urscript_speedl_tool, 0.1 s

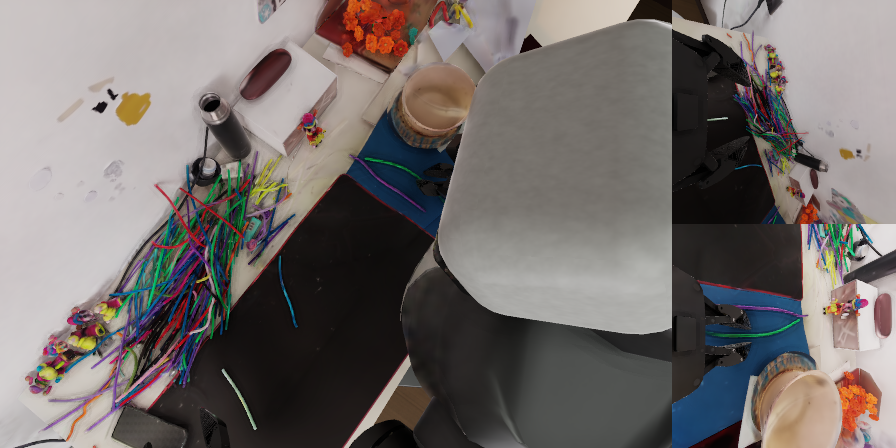R 221 840 279, -44 82 37, 64 0 77, 25. L -268 630 -214, -45 58 68, 84 3 54, 92. Camera 863, 0 98 19, 100 0 0

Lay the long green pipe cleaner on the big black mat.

speedl(in_tool([-0.011, 0.001, 0.011, 0.00, 0.00, 0.00]), a=5) # right
rq_move(188) # right
speedl(in_tool([0.000, 0.000, 0.000, 0.00, 0.00, 0.00]), a=5) # left
rq_move(0) # left
